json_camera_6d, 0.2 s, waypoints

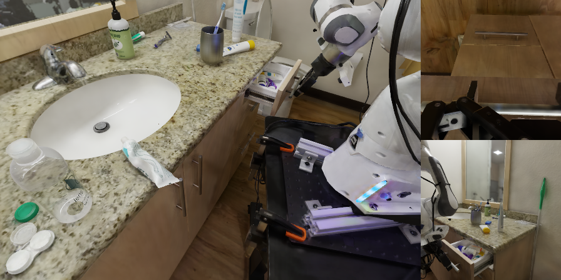R 362 -206 868, -37 49 79, -51 61 -61, 88. Camera 355, 4 -70 -71
{"arm": {"position": [0.362, -0.206, 0.868], "rotation": [0.778, 0.627, -0.022, -0.508, 0.609, -0.609], "gripper": 0.088}}

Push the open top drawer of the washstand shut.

{"arm": {"position": [0.316, -0.230, 0.889], "rotation": [0.745, 0.664, 0.061, -0.493, 0.611, -0.619], "gripper": 0.088}}
